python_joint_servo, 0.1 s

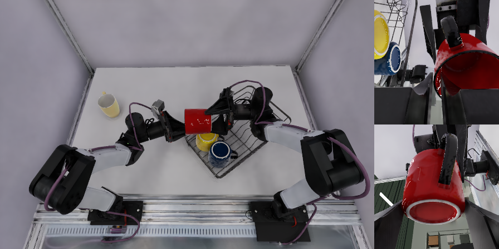R joints 18 92 43 45 -72 97, 256 -38 254, -1 100 -1, -17 -1 -99, 85. L joints -27 83 26 54 43 -90, 247 25 214, 36 -93 -3, 6 -1 100, 9. Camera -113 13 858, 50 3 -86, 1 -100 -3
right.servo_j([0.309, 1.599, 0.757, 0.782, -1.254, 1.685])
right.gripper.move(0.085)
left.servo_j([-0.464, 1.449, 0.458, 0.936, 0.744, -1.579])
left.gripper.move(0.009)

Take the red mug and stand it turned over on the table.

right.servo_j([0.312, 1.590, 0.757, 0.775, -1.250, 1.703])
right.gripper.move(0.086)
left.servo_j([-0.463, 1.461, 0.468, 0.964, 0.746, -1.568])
left.gripper.move(0.000)
